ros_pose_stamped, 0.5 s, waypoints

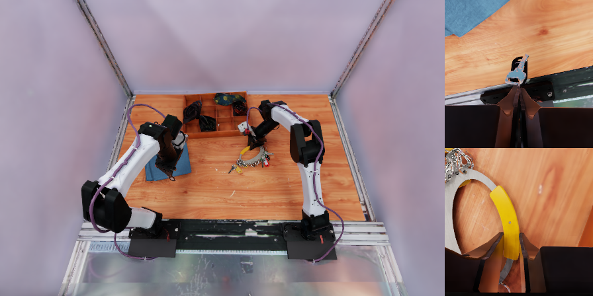R 389 -93 19, -28 64 -71, 92 38 -2, 18. L 187 237 149, 6 -2 -100, -30 -95 0, 2. Camera -167 19 944, 51 2 -86, 1 -100 -1
right_pose: {position: {x: 0.3891, y: -0.0927, z: 0.0188}, orientation: {x: -0.518, y: -0.766, z: -0.203, w: 0.321}}
right_gripper: {position: 0.0180}
left_pose: {position: {x: 0.1873, y: 0.2373, z: 0.1488}, orientation: {x: 0.988, y: -0.152, z: 0.032, w: 0.004}}
left_gripper: {position: 0.0018}

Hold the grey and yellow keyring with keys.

right_pose: {position: {x: 0.3868, y: -0.0913, z: 0.0322}, orientation: {x: -0.518, y: -0.765, z: -0.204, w: 0.322}}
right_gripper: {position: 0.0000}
left_pose: {position: {x: 0.1873, y: 0.2374, z: 0.1488}, orientation: {x: 0.988, y: -0.152, z: 0.032, w: 0.004}}
left_gripper: {position: 0.0000}
